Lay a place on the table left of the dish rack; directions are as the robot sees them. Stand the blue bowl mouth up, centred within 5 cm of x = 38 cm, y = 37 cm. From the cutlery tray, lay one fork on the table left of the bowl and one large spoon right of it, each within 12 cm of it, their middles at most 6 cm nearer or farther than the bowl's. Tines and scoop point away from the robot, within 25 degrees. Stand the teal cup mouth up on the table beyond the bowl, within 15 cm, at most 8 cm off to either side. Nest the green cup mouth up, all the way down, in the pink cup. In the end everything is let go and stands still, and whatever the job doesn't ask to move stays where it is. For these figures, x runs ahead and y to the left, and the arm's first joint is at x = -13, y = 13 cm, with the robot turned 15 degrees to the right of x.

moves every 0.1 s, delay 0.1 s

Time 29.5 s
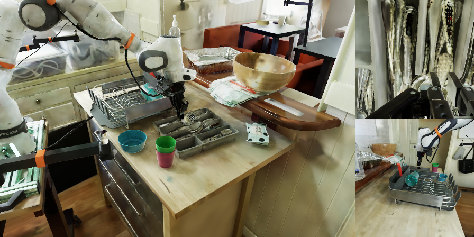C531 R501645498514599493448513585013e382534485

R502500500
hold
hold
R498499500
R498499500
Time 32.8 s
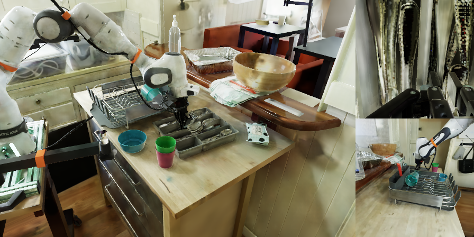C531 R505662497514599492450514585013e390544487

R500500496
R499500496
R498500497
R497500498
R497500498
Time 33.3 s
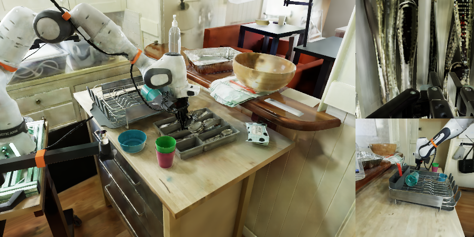C531 R505662497515599492450514586013e390544487

R497500499
R497500499
R497500499
R497500499
R497500499
R497500499
R498499499
R498499499
R498499500
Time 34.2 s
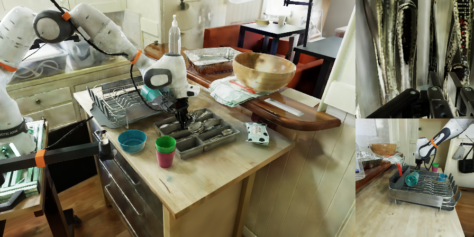C531 R505662496515599492450514586013e390544487

R498499500
R498499500
R498499500
hold
hold
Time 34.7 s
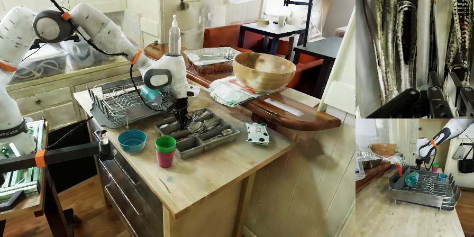C531 R505662496515599492451514586013e390544486

hold
hold
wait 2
R501499501500499500488
R501499501500500500488
R501499502500500500490
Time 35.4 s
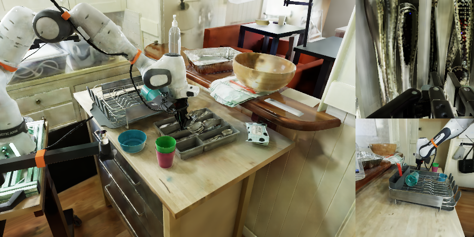C531 R505662495515599492450514585007e390544486

R500500504500500500493
R500500504500500500494
R500500504500500500494
R500500504
R500500504
R500500503
R500500502
R499489502
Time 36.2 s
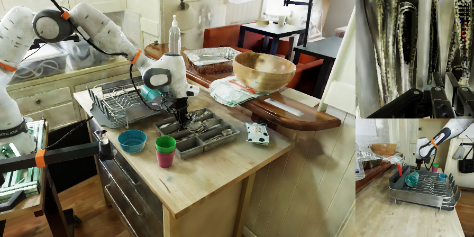C531 R504662496515599492450514585007e389543487

R497479503
R495464503
R491453503
R489445501
R488441500
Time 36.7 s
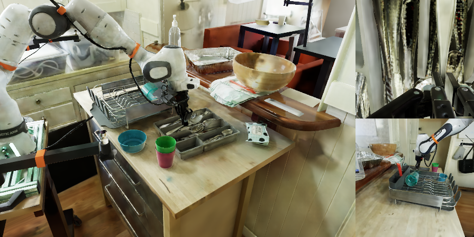C531 R505650498517598493450515585007e386539486

R488449498
R489458498
R491476497
R492491497
R494501497
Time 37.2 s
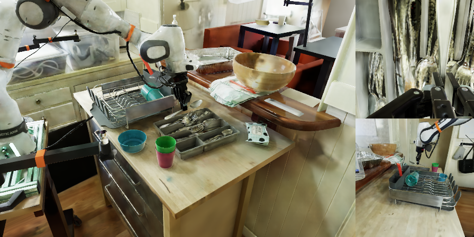C531 R504634498517598493450514586007e381532485

R495504497
R496504497
R497502498
R498501498
hold
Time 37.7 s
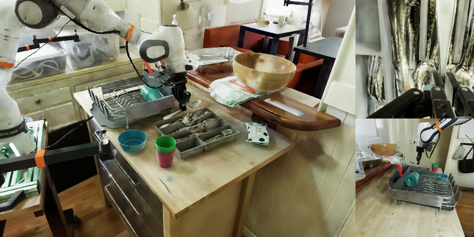C531 R503635498515599493450514585007e380532485

hold
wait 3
R491493509
R482486518498499500493
R472480526497499499493
R465477531497499499493
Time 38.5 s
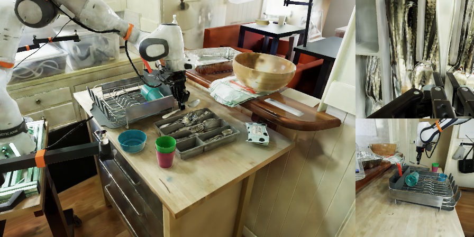C531 R500633501515598491448516584007e378530486

R460477531497499499493
R467483520
R466486519498500499493
R465489519
R462489524498500499493
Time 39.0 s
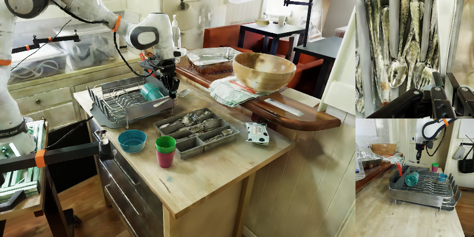C531 R489626512516598487447519583007e369524488

R469491520
R467491523498500499493
R466493524
R462493528498500499493
R469495523
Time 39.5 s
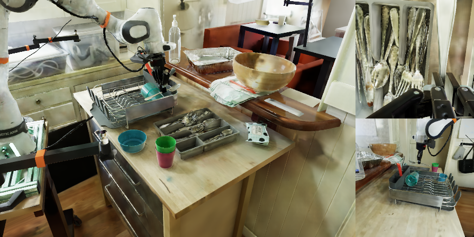C531 R479624520517597485446522581007e363520489

R468496524
R467497524499500499493
R463498527
R469498522
R468498524499500499493
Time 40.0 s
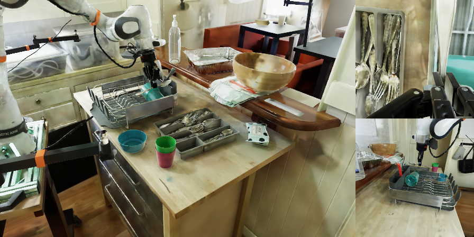C531 R467623532518597483446524580007e356517490

R468497525
R464498528
R471498523499500499493
R470498524
R469498525
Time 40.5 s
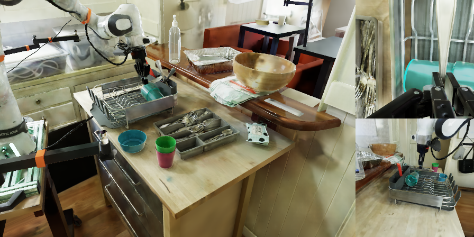C531 R456623541518596481445526579007e352515491

R465498528499500499493
R471498523
R470497524
R469497525499500499493
R466498528
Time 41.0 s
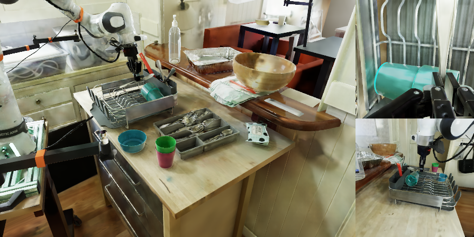C531 R445623551519596480445527579007e348514492

R472498523
R471498524499500499493
R471498525
R467498528498500499493
R473498523
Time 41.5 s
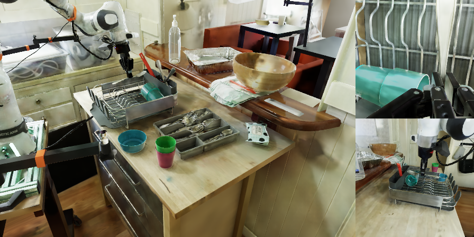C531 R433624561519596478444529578007e346514494

R472497525
R472497527499500499493
R469497531
R476497526
R476496528499500499493
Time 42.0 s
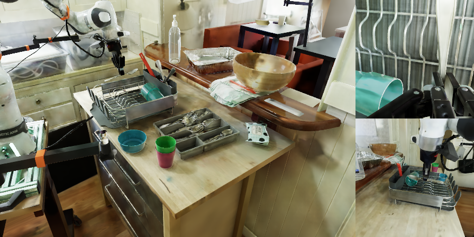C531 R421624571520595477443531576007e344514496

R476497530
R472497535499500499493
R478499531
R477501533499500499493
R477502534
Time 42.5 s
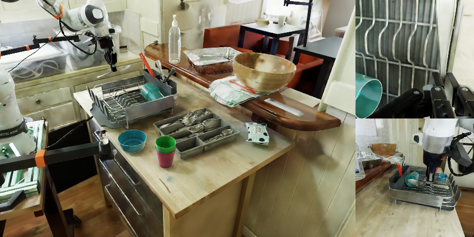C531 R411623578522594476443533575007e342514498

R473503538498501500493
R479503533
R479510534
R479516534499500500493
R476522535
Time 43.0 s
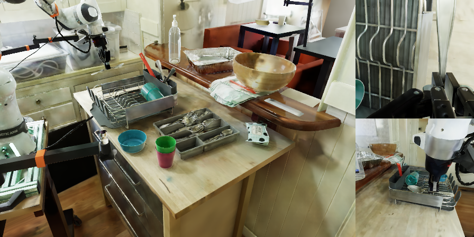C531 R400624588523594474443535574007e342516503

R481519529
R489528520499500500493
R498536512
R502545508
R502538509
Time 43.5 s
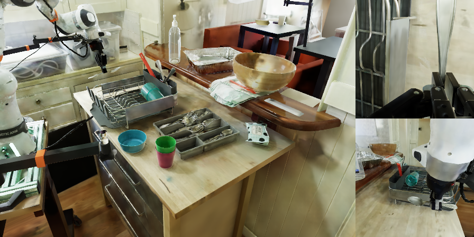C531 R394634593524593471443538573007e344520509

R505541505
R509542500
R511546496
R509537497
R508537496
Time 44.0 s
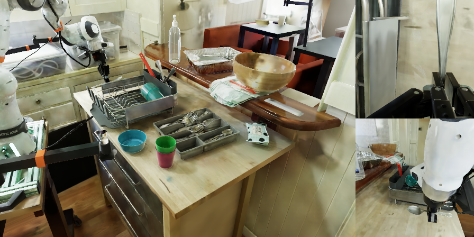C531 R397648591524592470443538573007e348523513

R508534498
R508533498
R506527499
R505524500
R504521501
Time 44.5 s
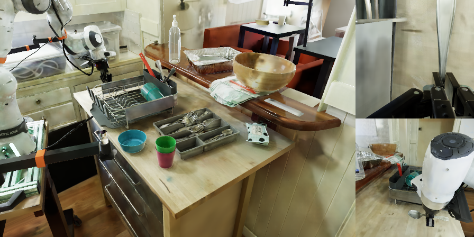C531 R399658588524592470443538573007e351526516

R504519502
R503516502
R503515502
R503514503
R503514502
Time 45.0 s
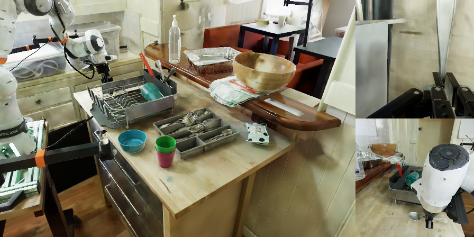C531 R400662587524592470443538573007e352528517

R503515502
R503514502
R502512503
R501509504
R501507505
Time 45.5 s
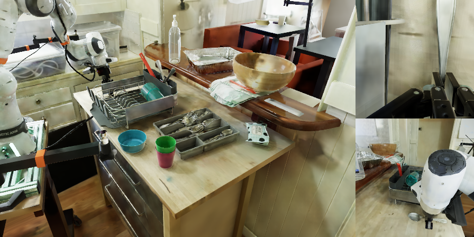C531 R401664586524592470443538573007e353529518

R501506505
R501505503
R500504502
R500503502
R499503501
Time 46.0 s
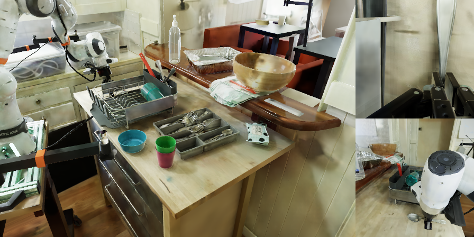C531 R401665587523593472443536574007e354529518

R499503501
R499503501
R499503501
R499503501
R499503501
R499503501
R499502501
R499502500
R498502500499500501514
R498502500499500501513
R499502500499500501512
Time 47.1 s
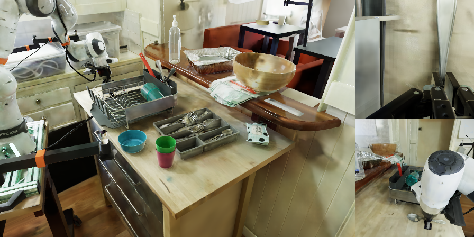C531 R402665587524593473443536574017e354529518

R500500500500500500500
R500500500
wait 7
R497485504
R493471508
R488450514
R485430517
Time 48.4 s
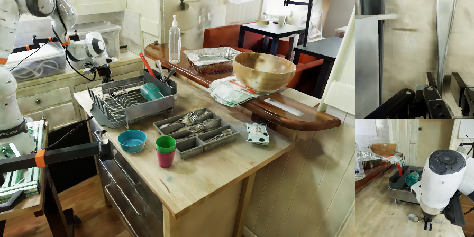C531 R401664589524594474442535574020e353528517

R485413516
R488427508
R487426506
R499428495499499501509
R509424488500498502509
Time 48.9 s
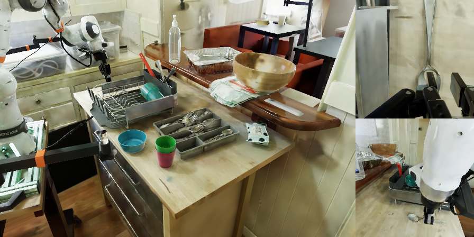C531 R397642596525594476445535576022e348522512

R522436477501498502507
R529450467502498502500
R533466461502498502500
R521478466501498503500
R520485467502497502500
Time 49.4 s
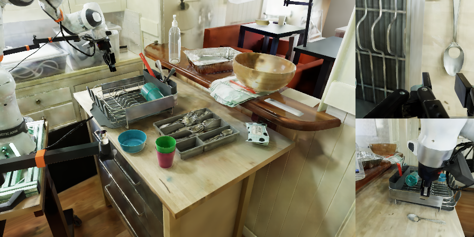C531 R410628589526594479446532578029e345517504

R520486468504497502500
R525486465505497502500
R518485470503497502500
R520484468503497502500
R521484468504497502500
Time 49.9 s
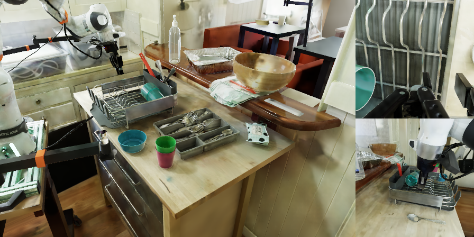C531 R420629581526595484445528579029e346516499

R525484466505496501500
R519485471504497501500
R520485470504497501500
R520485470504497502500
R525485467505496502500
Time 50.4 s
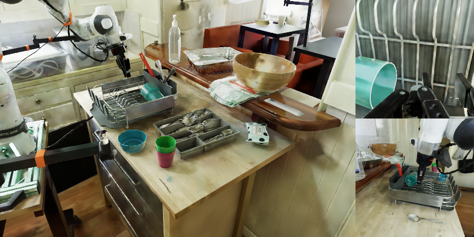C531 R432629572526596489445524580029e347515495

R519484472504497501500
R521485471504497501500
R521485471504497501500
R525485469505496501500
R519485474504496501500
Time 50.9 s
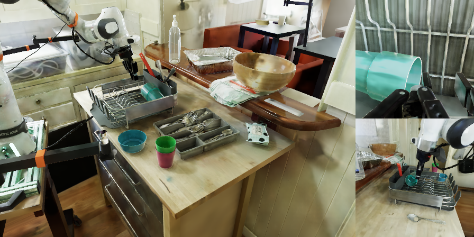C531 R442628563526596494445520581029e348514493

R521485473504497501500
R522486473504497501500
R527486471505496501500
R521487477504496501500
R523489476504496500500
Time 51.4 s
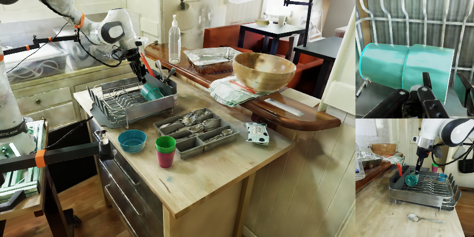C531 R455627552527596500444516582029e350515490

R525490477504496500500
R530491474505496501500
R524491479504497501500
R528490479504497501500
R532489480504496500500
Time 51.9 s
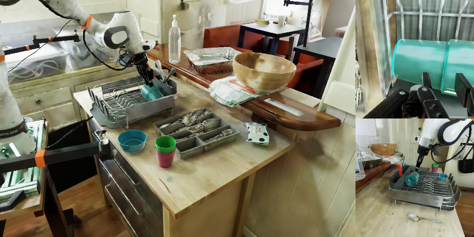C531 R464628543527596504445512582029e353515488

R537488478505496500500
R531488483504496500500
R532489482504496500500
R534489482505496500500
R538489479506496500500
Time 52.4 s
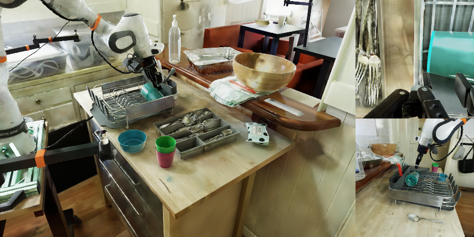C531 R475628534527596510444508583029e358517487

R531489484505496500500
R533489484505495500500
R534489485505495500500
R538489482506495500500
R531489488505495500500
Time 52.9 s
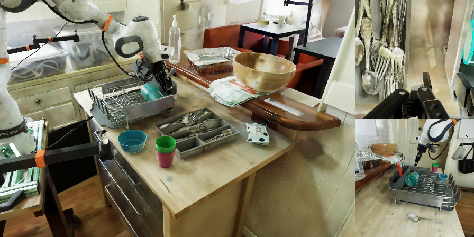C531 R486628525528595514445504583029e364520485

R532491488506495500500
R533493489507494501500
R537493487508494501500
R529492491506494501500
R526499501505494501500
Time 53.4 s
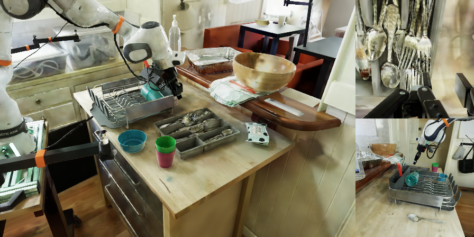C531 R499630515529593520445499583029e372525483

R521505511504494501500
R518507517504494501500
R517507517504494501500
R515502514503495500500
R514498512503495500500
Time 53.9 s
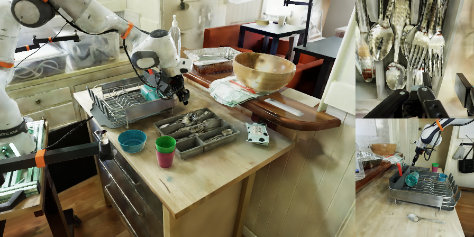C531 R505637516528593523444497583029e379530483

R511495512502495500500
R510494513502495499500
R508494513502495499500
R508494513502495499500
R508494513502495499500
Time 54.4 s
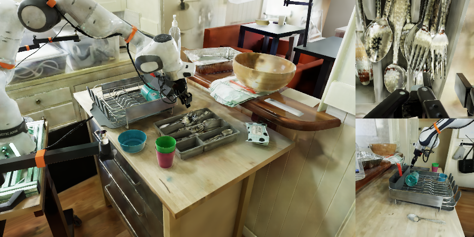C531 R507640517528593523444496583029e382533484

R508492512502495499500
R507490511502495499500
R506488510502496499500
R505486509502496499500
R504485509502496499500
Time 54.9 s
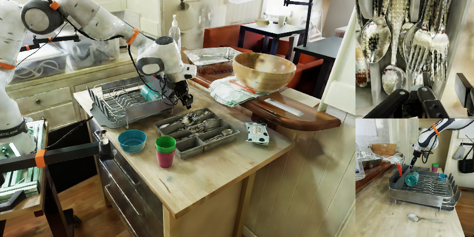C531 R508642518527593523444496583029e383535484

R504485509502496499500
R502487508501496499500
R499492505501497500500
R496496503
R496498501
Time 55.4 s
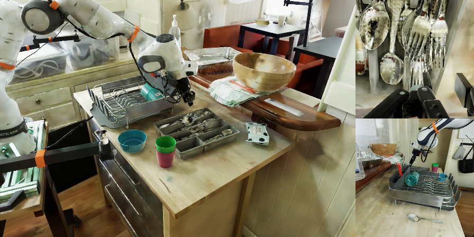C531 R510639520529592526441495581029e383535484

R496499500
R497498499
R497498499
R498499498
R498499498
